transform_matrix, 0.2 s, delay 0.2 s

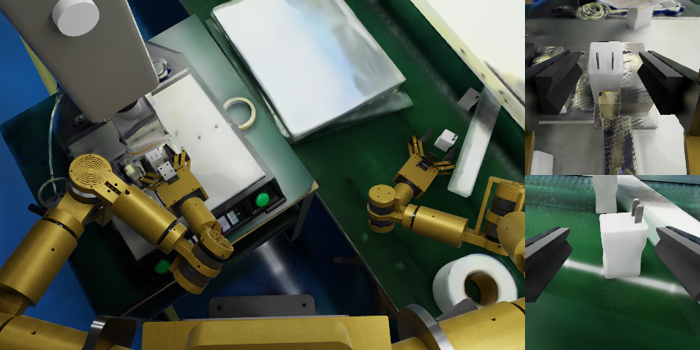R 527 -529 58, 70 -63 -35, -67 -74 -1, 70. L 425 247 258, 68 44 -58, 55 -84 0, 51. Camera 12 3 1337, 32 -1 -95, -3 -100 0
right matrix: 0.259 -0.670 0.696 0.527 -0.240 -0.742 -0.625 -0.529 0.936 -0.005 -0.353 0.058; gripper: 0.070
left matrix: 0.487 0.546 0.682 0.425 0.317 -0.838 0.445 0.247 0.814 0.000 -0.581 0.258; gripper: 0.051

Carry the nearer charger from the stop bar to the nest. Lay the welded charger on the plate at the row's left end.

right matrix: 0.280 -0.663 0.694 0.536 -0.243 -0.748 -0.617 -0.542 0.929 0.004 -0.371 0.045; gripper: 0.072
left matrix: 0.482 0.552 0.681 0.435 0.312 -0.834 0.455 0.258 0.819 -0.007 -0.574 0.248; gripper: 0.052
